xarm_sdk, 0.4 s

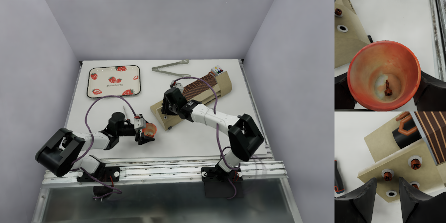R 311 -23 119, 62 33 -71, 13 -94 -32, 33. L 191 47 87, 14 -96 -23, -99 -15 1, 66. Camera -189 -6 958, 50 -3 -86, -1 -100 3
right.set_servo_cartesian([311.0, -23.1, 118.6, -155.6, -38.7, -8.2])
right.set_gripper_position(324)
left.set_servo_cartesian([191.3, 47.0, 86.5, 176.7, -76.7, -78.3])
left.set_gripper_position(642)

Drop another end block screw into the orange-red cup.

right.set_servo_cartesian([320.9, -25.2, 126.8, -155.0, -39.3, -9.8])
right.set_gripper_position(330)
left.set_gripper_position(391)
